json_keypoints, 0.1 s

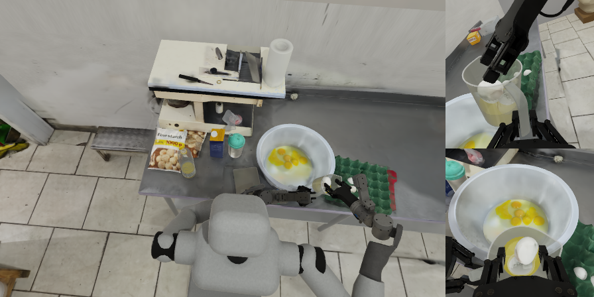R 332 -405 290, 78 37 -50, 43 -90 0, 48. L 291 -340 233, 21 -94 -27, -94 -11 -33, 15. Camera -94 43 1288, 48 3 -88, 9 -100 1
{"right": {"points": [238.4, -449.5, 350.0, 317.9, -374.4, 290.0, 346.9, -435.8, 290.1]}, "left": {"points": [266.2, -226.6, 265.3, 274.4, -341.6, 227.7, 307.6, -337.6, 239.2]}}

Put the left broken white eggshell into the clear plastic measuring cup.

{"right": {"points": [217.2, -465.7, 380.1, 298.9, -392.7, 320.6, 326.4, -454.5, 321.0]}, "left": {"points": [266.0, -226.7, 265.3, 281.5, -340.8, 230.1, 300.2, -338.5, 236.6]}}
